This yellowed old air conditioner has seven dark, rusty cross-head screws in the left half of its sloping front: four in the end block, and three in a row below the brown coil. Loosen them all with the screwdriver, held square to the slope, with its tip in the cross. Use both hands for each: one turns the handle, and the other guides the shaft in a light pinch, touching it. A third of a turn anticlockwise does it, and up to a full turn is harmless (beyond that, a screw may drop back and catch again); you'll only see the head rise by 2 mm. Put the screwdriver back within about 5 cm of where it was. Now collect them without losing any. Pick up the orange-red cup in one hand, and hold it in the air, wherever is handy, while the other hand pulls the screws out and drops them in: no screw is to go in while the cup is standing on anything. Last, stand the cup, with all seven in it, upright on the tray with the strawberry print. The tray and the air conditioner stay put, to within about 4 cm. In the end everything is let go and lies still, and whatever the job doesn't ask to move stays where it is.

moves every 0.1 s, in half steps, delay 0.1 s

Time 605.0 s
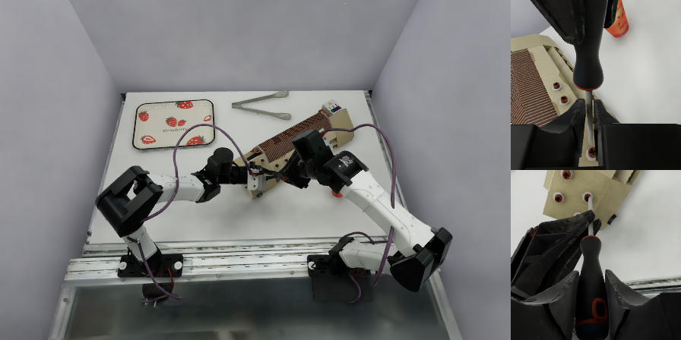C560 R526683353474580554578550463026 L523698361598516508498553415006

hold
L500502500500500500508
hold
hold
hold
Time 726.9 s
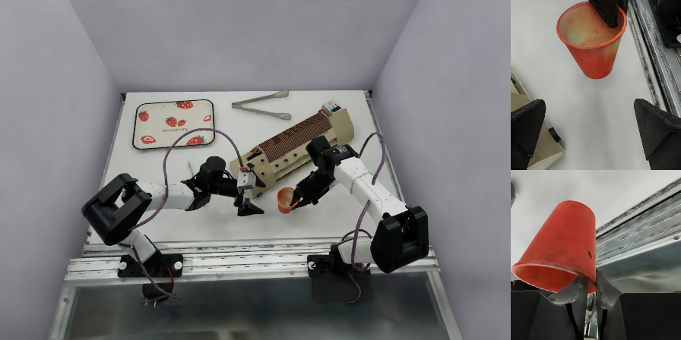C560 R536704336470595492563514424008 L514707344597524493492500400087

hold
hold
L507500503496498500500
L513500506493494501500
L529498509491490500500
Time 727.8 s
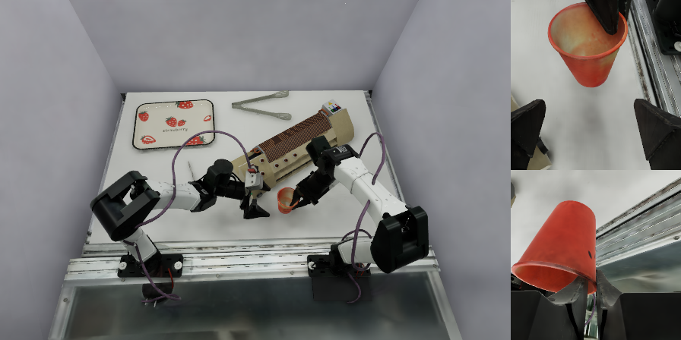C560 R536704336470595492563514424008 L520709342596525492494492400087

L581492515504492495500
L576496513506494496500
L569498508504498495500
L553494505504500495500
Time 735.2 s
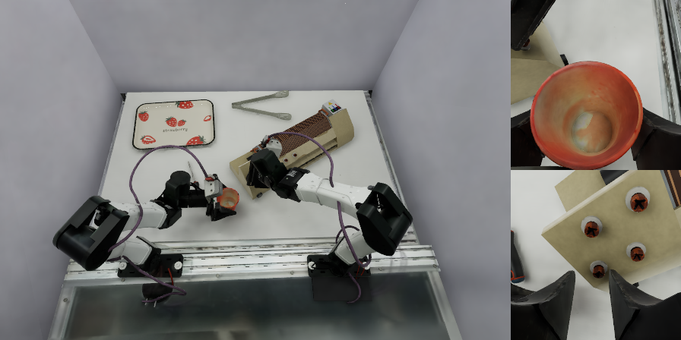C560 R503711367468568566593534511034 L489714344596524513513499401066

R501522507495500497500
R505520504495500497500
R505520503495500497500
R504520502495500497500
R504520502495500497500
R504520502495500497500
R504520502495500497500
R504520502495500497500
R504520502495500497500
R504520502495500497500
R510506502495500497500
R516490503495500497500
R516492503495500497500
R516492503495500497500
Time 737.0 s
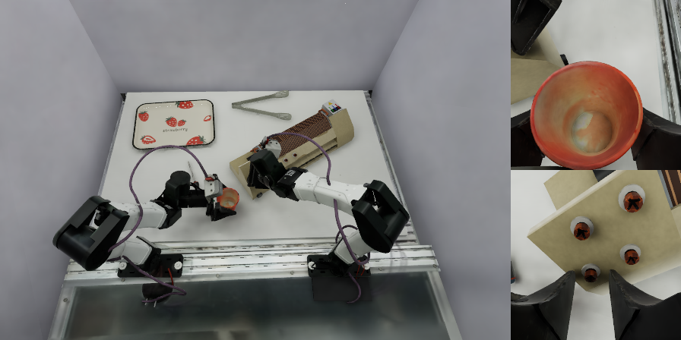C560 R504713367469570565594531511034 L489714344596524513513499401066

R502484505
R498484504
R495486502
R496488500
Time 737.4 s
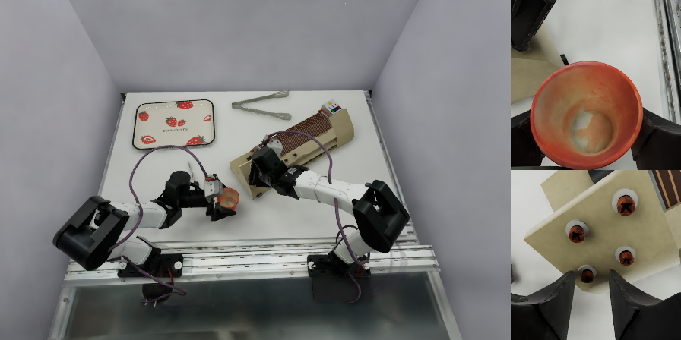C560 R505713368470571564594531510034 L489714344596524513513499401066

R497494501
hold
hold
hold
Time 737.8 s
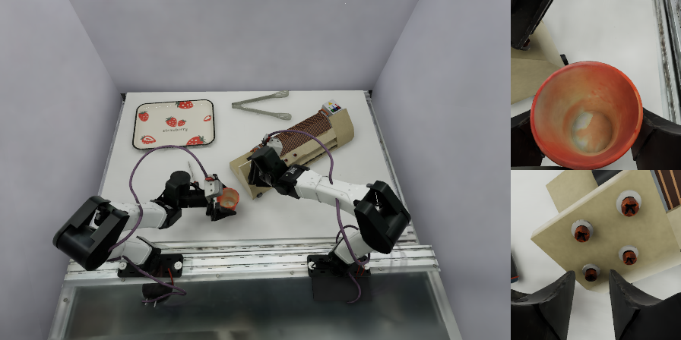C560 R504711368469570564594532511034 L489714344596524513513499401066

R499502502
R498504499
R498506499
R498506499
R498506499
R498506499
R498508499
R498506499
R500508500
R500508500
R503510499
R503512497
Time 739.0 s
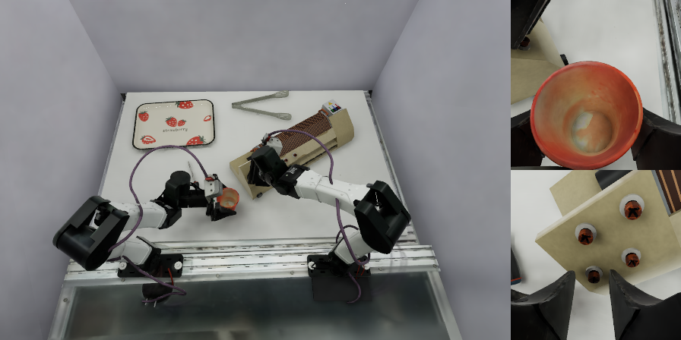C560 R504711368468569565594533511034 L489714344596524513513499401066

R505512498
R505512498
R504508500
R503506499
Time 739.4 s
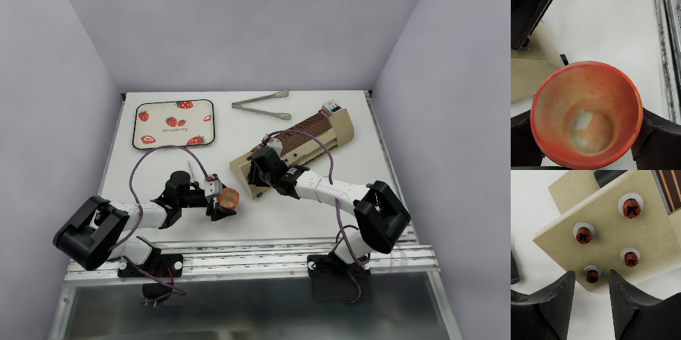C560 R504711368468569565594533511034 L489714344596524513513499401066

R503506499
R503504499
R502504501
hold
hold
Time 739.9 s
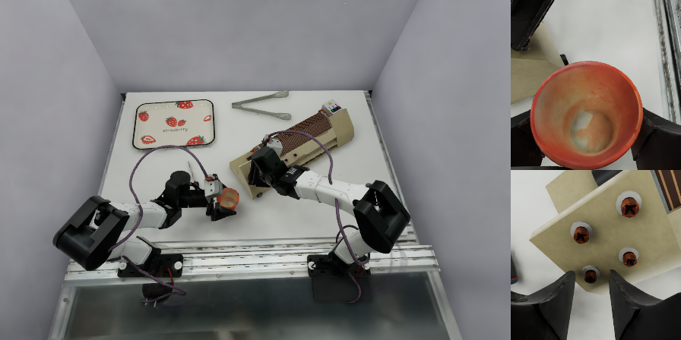C560 R504712368469570564594532511034 L489714344596524513513499401066

hold
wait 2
R499498497500500500493
R496500494500500500493
R496500494500500500488
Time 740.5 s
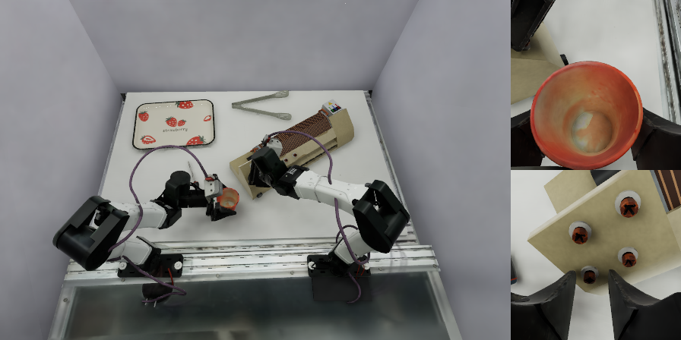C560 R504712368469570564594532510030 L489714344596524513513499401066

R496500494500500500492
R496500494500500500495
R498500495
R498502495
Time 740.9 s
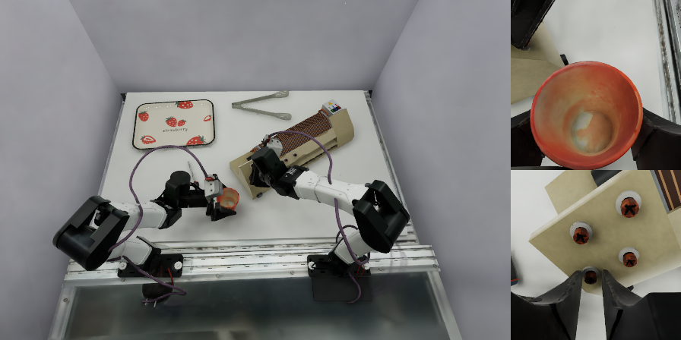C560 R504712368469570565594533510020 L489714344596524513513499401066

R498502495
R498502495498500499480
R498502495498498499480
R500502496498498499485
R500502496498498499490
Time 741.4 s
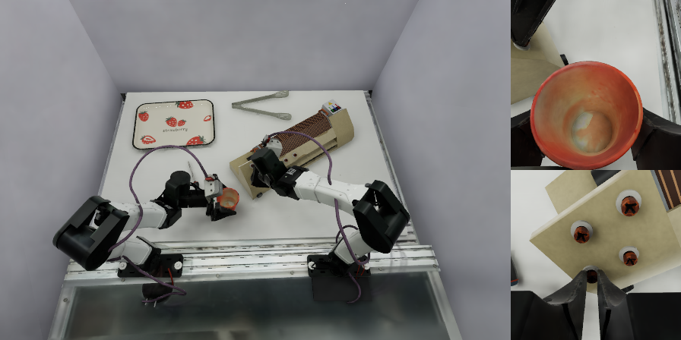C560 R504712368470569565594532510011 L489714344596524513513499401066

R500502496498498499490
R500502496498498499490
R500502496
R500502496
R500502496
R499502497
R500502496
R500502496
R499502497
R499502497
R499502497
R499502497
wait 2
R509504491495500496490
R514506484494500493490
R523500473491502491490
R531492466490502489490
R529478465493500492490
R524468467495500496490
R514472475500500500490
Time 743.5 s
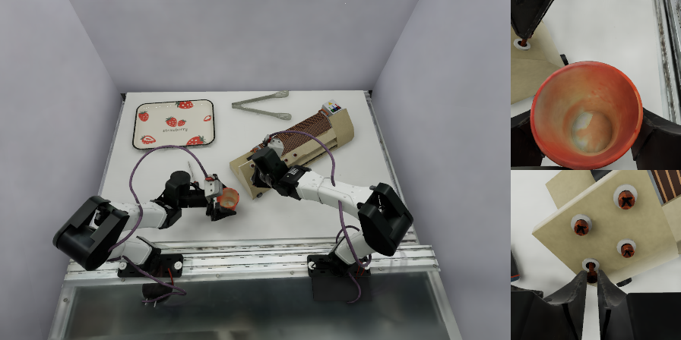C560 R506710366470571564594531509011 L489714344596524513513499401066

R502472490503500503490
R494466508509502509490
R492464516510504511490
R492462518512504512490
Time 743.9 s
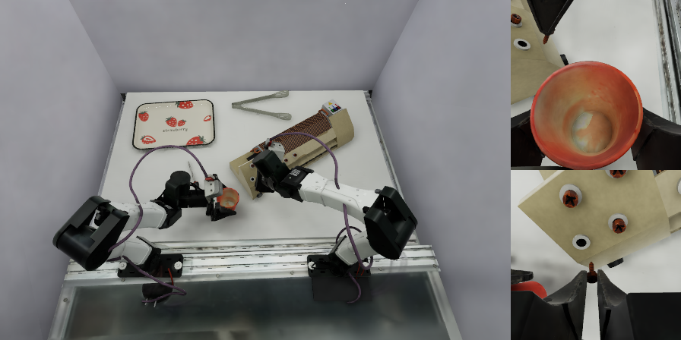C560 R508711361472575560596528510011 L489714344596524513513499401066

R493462521513504510490
R493462521515504511490
R493462521515504511490
R461448499502492534490
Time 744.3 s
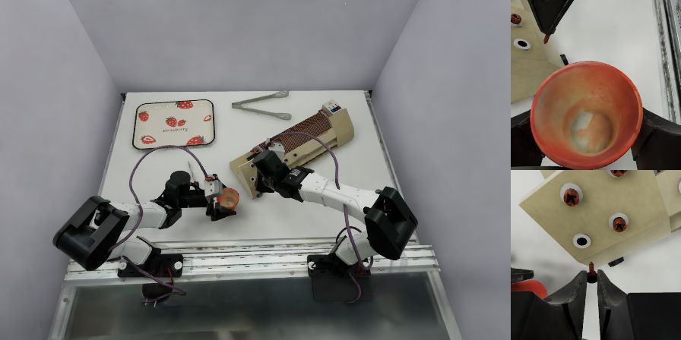C560 R507711361471575560595528510011 L489714344596524513513499401066

R429438476489478552490
R393394442474458589490
R370352414465442618490
R383342424468454622490
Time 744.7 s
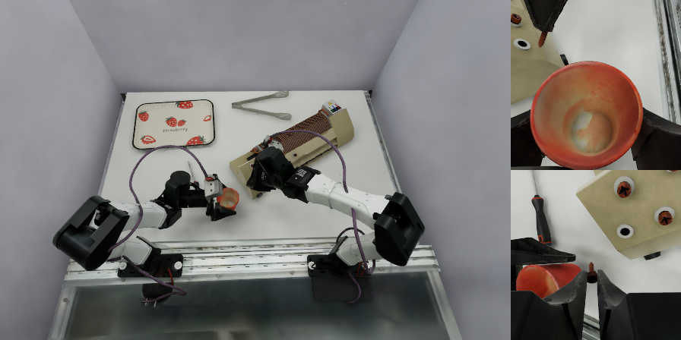C560 R498700356447567552583552518011 L489714344596524513513499401066

R403354438474466614490
R434442456475484572490
R459518474477496536490
R485566480483500503490
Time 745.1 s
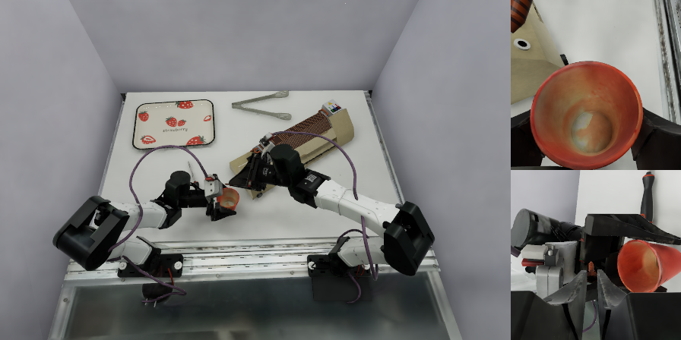C560 R486684348416539536548586518011 L489714344596524513513499401066

R498590481487498485490
R501570487491498485490
R502546496496498489490
R500532500499500493490
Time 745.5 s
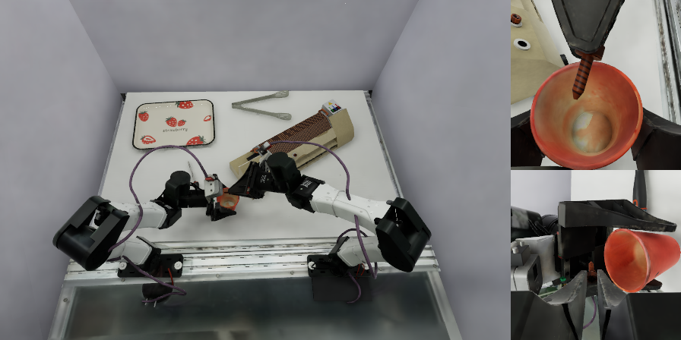C560 R485692345416543533549586512011 L489714344596524513513499401066

R501528498499500493490
R501528498499500493490
R501528498498498495490
R503526499
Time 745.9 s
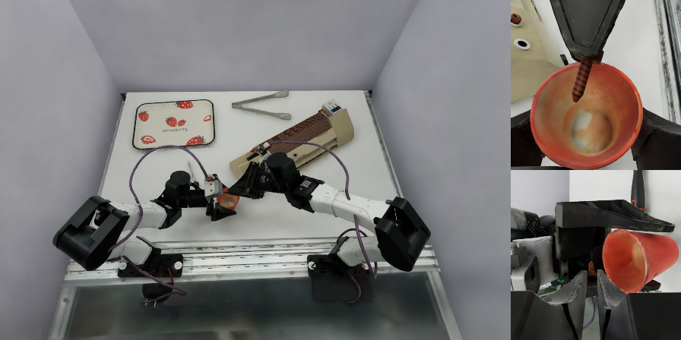C560 R485693346417544533550586512011 L489714344596524513513499401066

R503520499
R500506500
R499496502
R499494502
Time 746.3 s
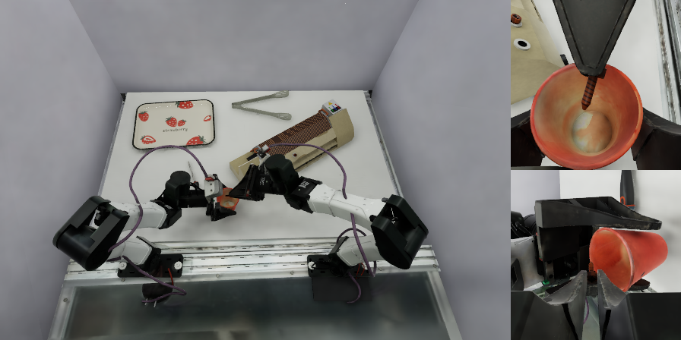C560 R486697345418547532553584511011 L489714344596524513513499401066

R499494502
R498494504
R499496502
R499496502
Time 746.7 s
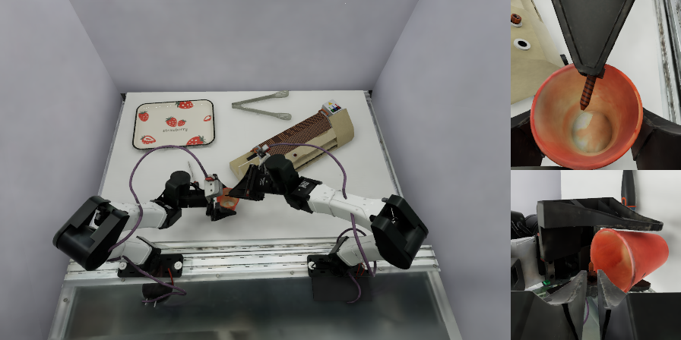C560 R486696345417547532552585511011 L489714344596524513513499401066

hold
hold
hold
R498498499500500500514
R500498500500500500512
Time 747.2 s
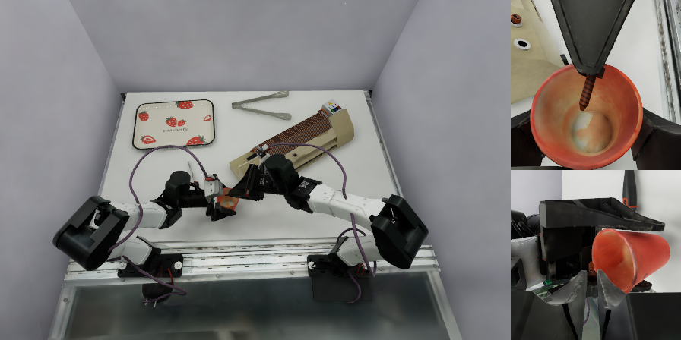C560 R486696345417546532552585512011 L489714344596524513513499401066

R500500500500500500511
hold
hold
hold
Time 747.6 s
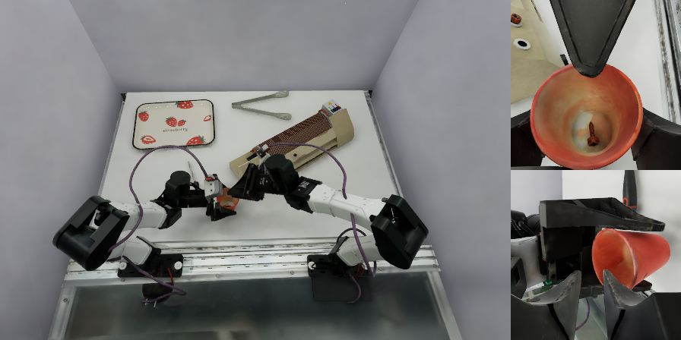C560 R485696345417546532552585512022 L489714344596524513513499401066

R512514503501504489512
R523528508500508480512
R565552536514520447508
R605570564525530417500
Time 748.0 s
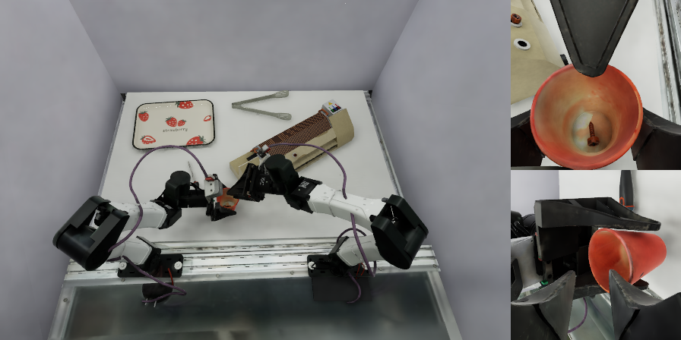C560 R487698345419549533555583512034 L489714344596524513513499401066

R635548598542536396500
R667540621550538378500 L502496501
R640518626542534394500 L502496501
R601498624534526417500 L502496501
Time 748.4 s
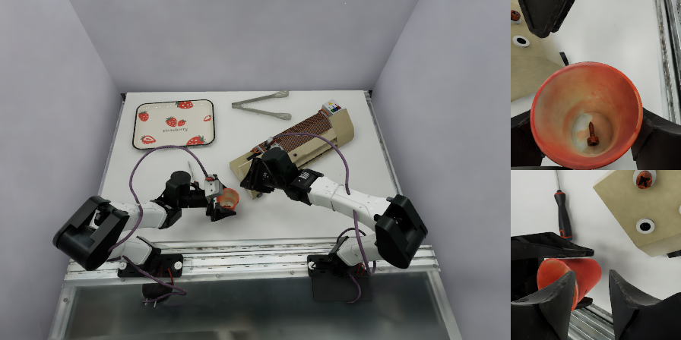C560 R497702356443565550580559515033 L489715344596524513514498401066

R542496601521518455500
R500494581513512486500
R486502553507508499500
R483504541505506504500
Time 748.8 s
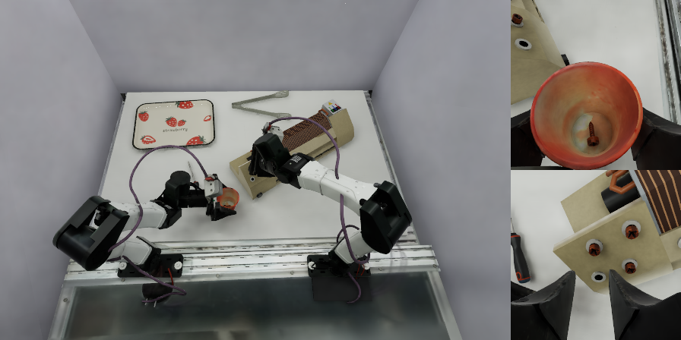C560 R504703373467570563594532513033 L489714344596524513514499401066

R490502531505506504500 L501500498
R494500528503506503500 L502500501
R497498521502506501500
R500502515 L503502499
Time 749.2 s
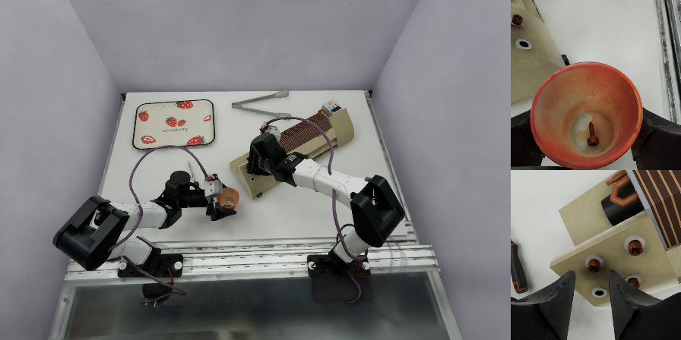C560 R503707375467570563594533512033 L489714344596524513514500401066

R501498512
R501492512
R501490512
R501490512
R501490512
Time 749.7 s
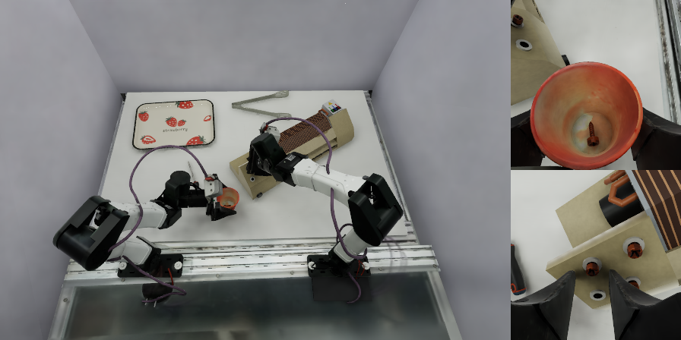C560 R503708376468571563594532512033 L489714344596523513514500401066

R501490512
R501490512
R501490512
R503486517
R504484520
R504484520
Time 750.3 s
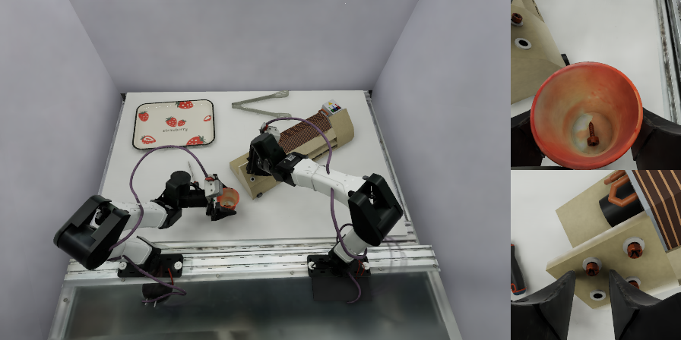C560 R503708376468571563594532512033 L489715344596524513514499401066

R503484517
R501488512
R498488510
R498488510
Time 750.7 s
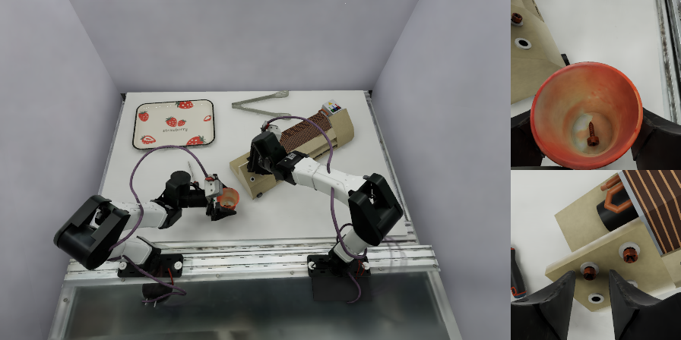C560 R503707377468570564594532511033 L489715344596524513514499401066

R498488510
R501490507
R503496503
R504502500
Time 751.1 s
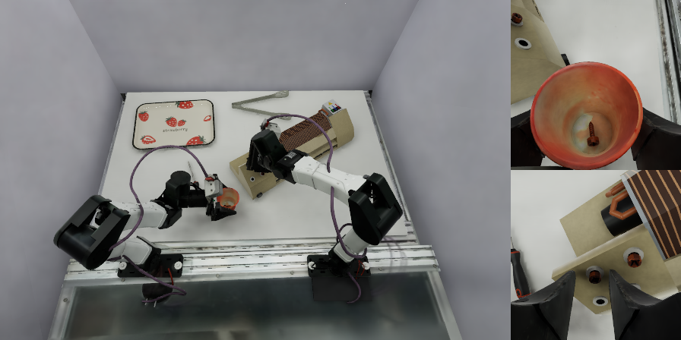C560 R503705378468569565594533511033 L489715344596524513514499401066

R504502500
R505504498
R504502500
R503504497
R503502497
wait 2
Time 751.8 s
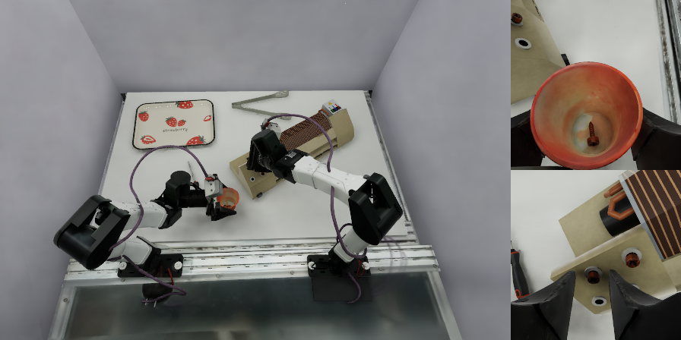C560 R503705378468569564594533511033 L489715344596524513514499401066

hold
hold
R500502500498500499493
R499504497498500499493
R499502497500500500488
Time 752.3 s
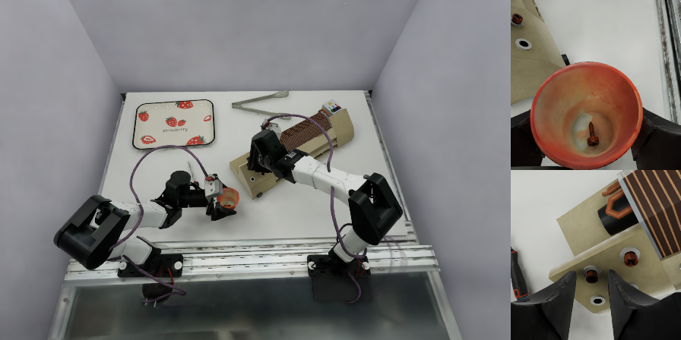C560 R503706378469570564594532510029 L489714344596524513514499401066

R499502497500500500493
R498502499500500500495
hold
hold
